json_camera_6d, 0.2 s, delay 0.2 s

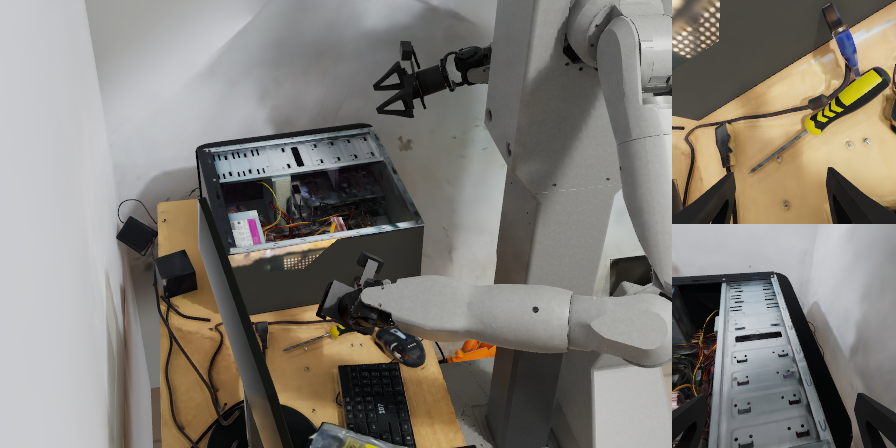R 97 -276 2141, -94 30 18, -5 -62 78, 89. L 5 162 1827, -28 14 95, 89 41 21, 57. Camera 1378, 0 -79 -62
{"right": {"position": [0.097, -0.276, 2.141], "rotation": [-0.345, -0.726, -0.595, -0.048, -0.620, 0.783], "gripper": 0.089}, "left": {"position": [0.005, 0.162, 1.827], "rotation": [0.357, -0.902, 0.241, 0.890, 0.407, 0.205], "gripper": 0.057}}

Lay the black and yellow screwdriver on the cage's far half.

{"right": {"position": [0.097, -0.276, 2.141], "rotation": [-0.345, -0.726, -0.595, -0.046, -0.620, 0.784], "gripper": 0.089}, "left": {"position": [-0.007, 0.171, 1.839], "rotation": [0.542, -0.799, 0.261, 0.835, 0.548, -0.058], "gripper": 0.051}}
